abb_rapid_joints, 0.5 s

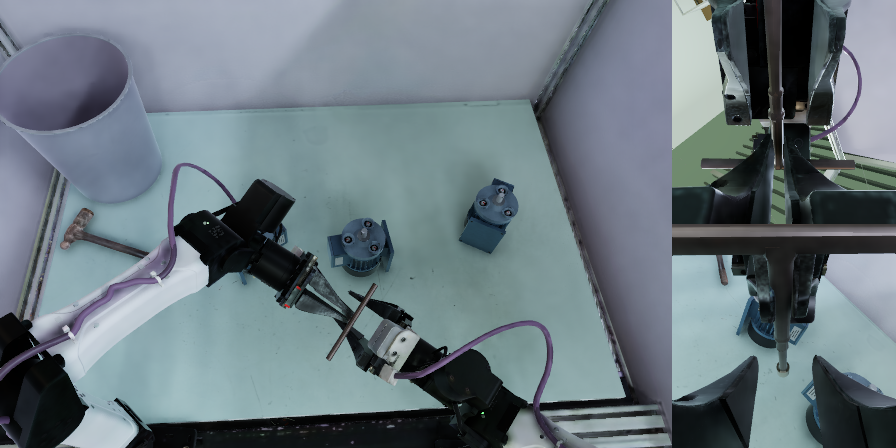R joints 54 47 15 36 -4 -22, 192 -41 224, 53 85 8, 77 -51 39, 40. L joints -38 92 75 -43 66 -99, 165 -37 283, -40 -85 -33, 77 -51 37, 7. Camera -41 -21 926, 47 0 -88, 4 -100 2
T_ROB_R: MoveAbsJ [53.6,47.2,15.2,36.3,-4.2,-21.8], vmax, fine, tool0;
T_ROB_R: g_MoveTo 39.6;
T_ROB_L: MoveAbsJ [-38.1,92.0,74.6,-42.6,66.5,-99.5], vmax, fine, tool0;
T_ROB_L: g_MoveTo 6.6;

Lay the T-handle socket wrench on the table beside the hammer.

T_ROB_R: MoveAbsJ [53.6,47.5,15.2,36.3,-4.2,-21.8], vmax, fine, tool0;
T_ROB_R: g_MoveTo 42.3;
T_ROB_L: MoveAbsJ [-25.3,92.8,81.9,-75.0,62.8,-66.6], vmax, fine, tool0;
T_ROB_L: g_MoveTo 0.0;
